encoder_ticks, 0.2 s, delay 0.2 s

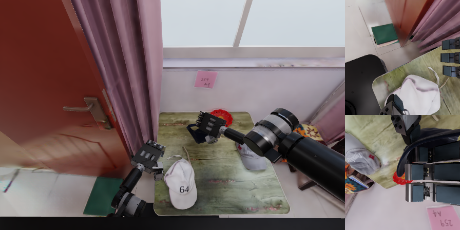R joints 161 -97 58 -62 165 -64 -21, 625 -238 269, 28 -61 -74, -96 -24 -16, 0, tips -113 -75 121, -90 -86 111, -57 -91 106, -34 -107 98. L joints -68 -113 -99 80 -143 -14 3, 399 94 244, -26 14 -96, 93 31 -21, 114, tips -111 41 144, -162 175 127, -136 197 129, -110 216 121. Torso joints 35. Base. Camera 43 -2 1088, 66 1 -75, 1 -100 0
3884,947,2704,1344,3930,1316,1810,0,-113,-75,121,-90,-86,111,-57,-91,106,-34,-107,98,1276,767,923,2961,420,1892,2080,114,-111,41,144,-162,175,127,-136,197,129,-110,216,121,35,0,0,2048

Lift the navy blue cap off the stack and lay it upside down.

3843,982,2762,1419,3932,1343,1759,0,-113,-75,122,-90,-86,112,-57,-91,106,-34,-107,98,1276,767,923,2961,420,1892,2080,114,-111,41,144,-163,176,127,-135,196,130,-109,216,121,35,0,0,2048
